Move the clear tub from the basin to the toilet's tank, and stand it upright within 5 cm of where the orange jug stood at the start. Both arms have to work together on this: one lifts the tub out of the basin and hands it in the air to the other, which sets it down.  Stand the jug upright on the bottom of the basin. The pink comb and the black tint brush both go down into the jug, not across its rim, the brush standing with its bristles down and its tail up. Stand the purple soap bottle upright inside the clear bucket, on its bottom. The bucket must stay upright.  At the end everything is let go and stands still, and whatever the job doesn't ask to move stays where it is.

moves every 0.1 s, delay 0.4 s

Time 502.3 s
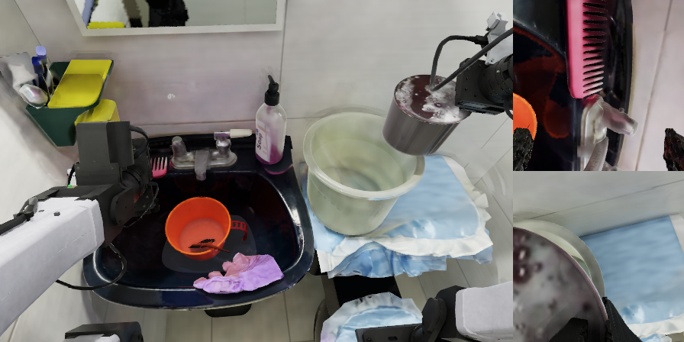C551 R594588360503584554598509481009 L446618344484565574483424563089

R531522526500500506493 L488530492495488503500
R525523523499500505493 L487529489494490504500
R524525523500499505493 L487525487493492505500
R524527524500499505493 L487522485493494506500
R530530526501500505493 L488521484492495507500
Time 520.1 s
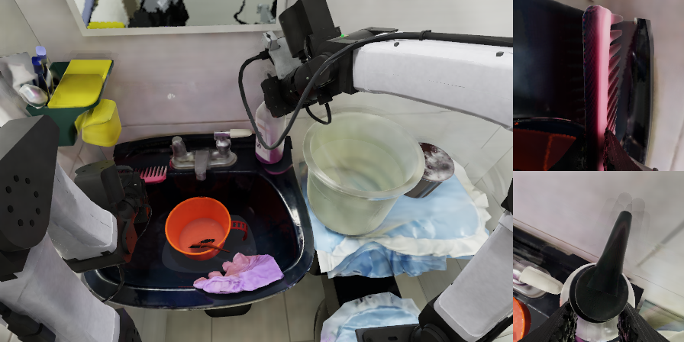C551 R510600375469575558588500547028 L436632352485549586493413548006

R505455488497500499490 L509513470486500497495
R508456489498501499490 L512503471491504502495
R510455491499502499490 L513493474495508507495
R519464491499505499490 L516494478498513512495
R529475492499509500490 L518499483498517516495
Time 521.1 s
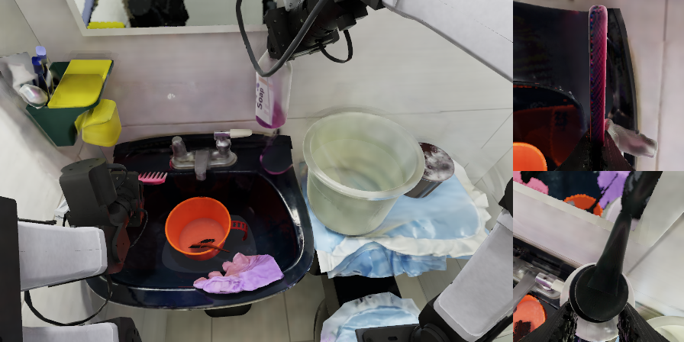C551 R513572373469575559589501545028 L440626343489552585511416553006

R553492486502516500490 L515497493503516514495
R540493490502513500490 L512496495503512510495
R540494489502512499490 L512498494503512510495
R543495487502513499490 L513498493502513511495
R550496484502514499490 L514498492503514512495
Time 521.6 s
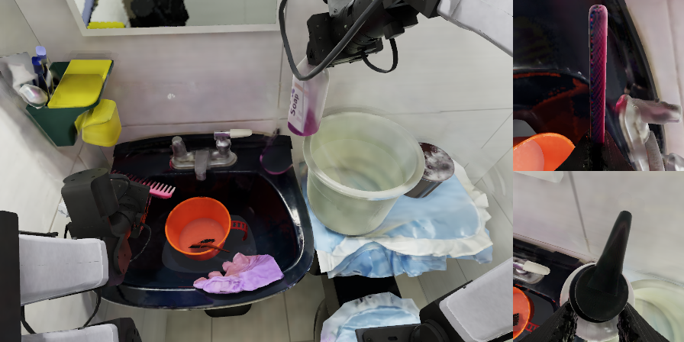C551 R532571368479575563595501530028 L444627340496551586536420549006

R553493484503515500490 L515498491503516514495
R549492484503514499490 L516501489501517515495
R537493487502511499490 L514501490501515512495
R528495489501508499490 L515503489500517513495
R525497489501507499490 L518509486498518515495
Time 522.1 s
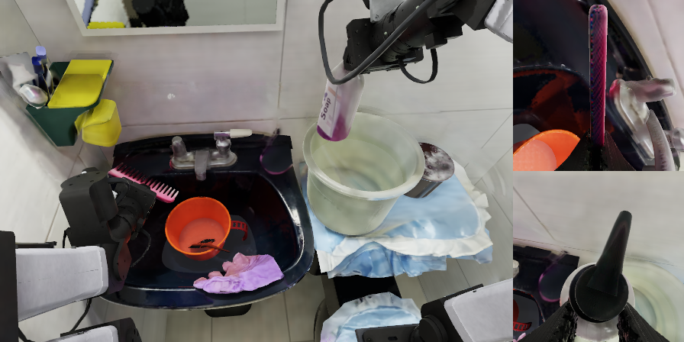C551 R546572365487575565598501519028 L447626339501549587551425541006

R520498490500506499490 L519511484498520517495
R514497490501504499490 L519510484498521518495
R508495492 L518509486499522518495
R506495493 L518510487499523519495
R506495493 L516512488499523519495
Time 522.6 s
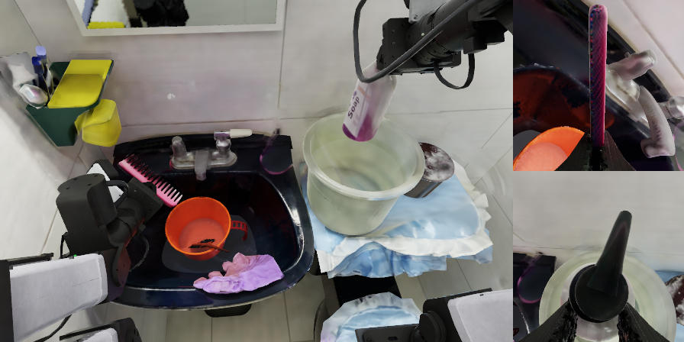C551 R557571363493574567600501508028 L451623338509546588571435526006

R507495493 L514511489500522519495
R506496494 L513510490501522519495
R505498496 L512510491500522518495
R504501499 L511511492500521517495
R503502500 L510510494499520516495
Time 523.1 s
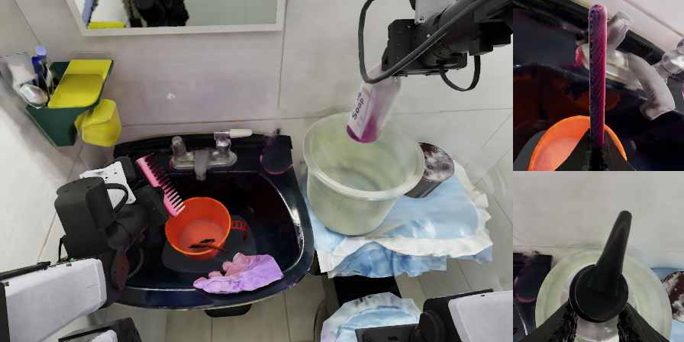C551 R557570362494573568600501508028 L456624336521547586590457502006

R502502501 L510509496499519516495
L510507496500518515495
R500500502 L508507496499515512495
L508508495498513509495
L507507495497509505495
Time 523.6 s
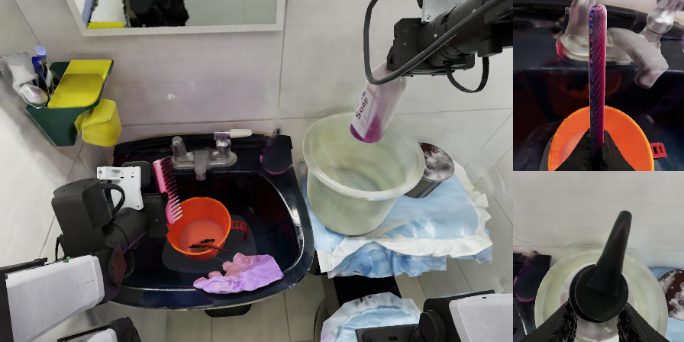C551 R558569361495573568600501507028 L457626334528550582596477482006

R499500502 L506507495497506502495
R499500502 L505506495496504499495
R499500502 L505505496496503498495
R499500502 L505505496496502497495
L504505496497502497495
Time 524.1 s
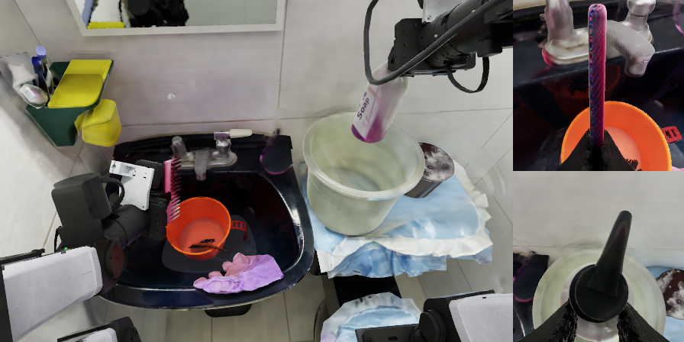C551 R559569361495573568600500506028 L458626334531553579595491469006

L504505497497501497495
R499499501 L502503498498501498495
R499498500 L501501499
R499497500
R499498500
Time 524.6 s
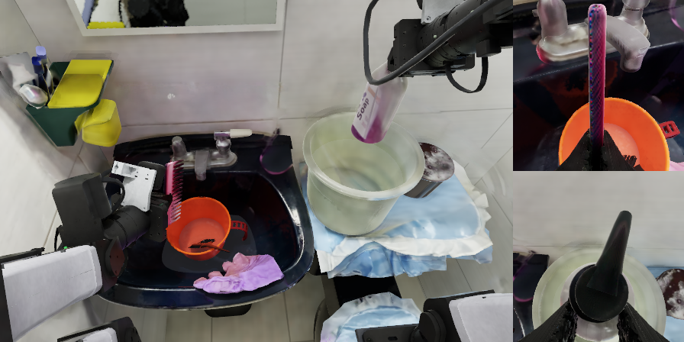C551 R559570361495573568600500506028 L459627333533554578594489468006

R500497500
R500497500
R499505505503500501490 L497498509508500503495
R499513509506500501490 L495496518516501506495
R499528509506500501490 L495507520517501506495
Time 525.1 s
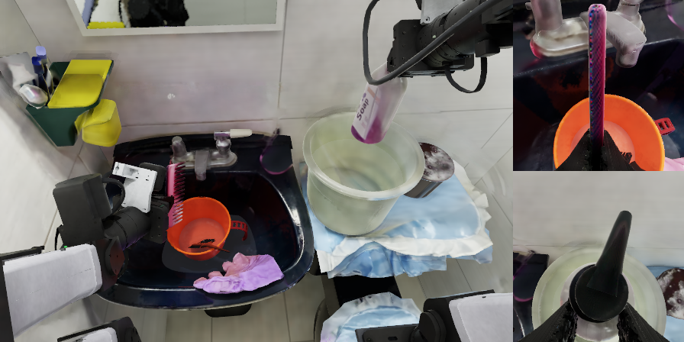C551 R559570361495573568600500506028 L460628333534554577594488467006

R499537508507500501490 L496515516516501506495
R498528508508500502490 L497512512515501506495
R498523509511500502490 L498509510514501505495
R498522511512500502490 L499509508512500504495
R499524509511499502490 L501513504508500503495
R499527508510499502490 L501511502506500502495
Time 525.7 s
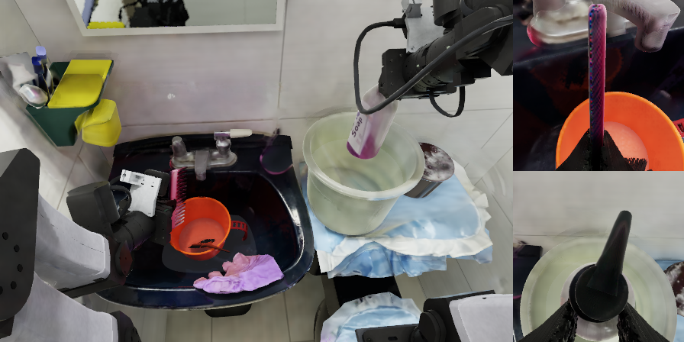C551 R559586361496575565600500506028 L459640337534553578594490466006

R498528509510499502490 L501505503506500503495
R497527509510499502490 L500503504505500502495
R497528508509499502490 L501505503504500502495
R497530508507499502490 L501508501502500502495
R497529507505499502490 L502507499
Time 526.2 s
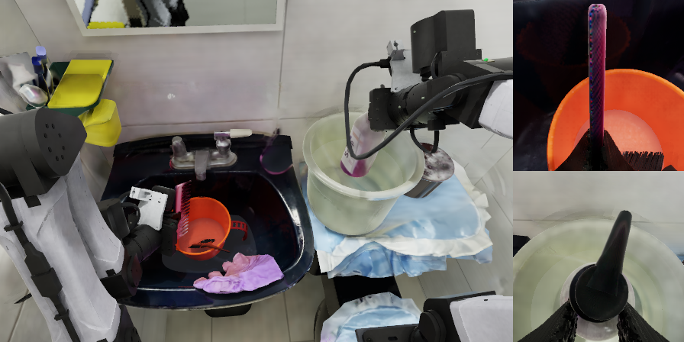C551 R559602361496574567600500506028 L459650336534553577594489467006

R497527505504499501490 L502502499502500502495
R497523503503499501490 L502499498502500502495
R497520503504499502490 L502497499502500502514
R498519502503499502490 L502498499501500502507
R498518501503499502490 L502499499501500501510
